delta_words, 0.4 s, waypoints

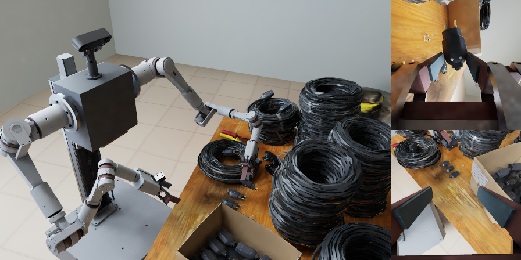R -79 899 890, 63 71 31, 44 0 -90, 77. L 217 1007 1073, -29 34 -90, -30 -92 -25, 44. Base. Camera 1133, 0 56 83, 100 0 0

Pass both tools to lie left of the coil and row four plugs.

R right 0 tipaway 0 open 1 L left 87 up 67 near 8 tipnear 16 ccw 6 tipleft 21 close 13
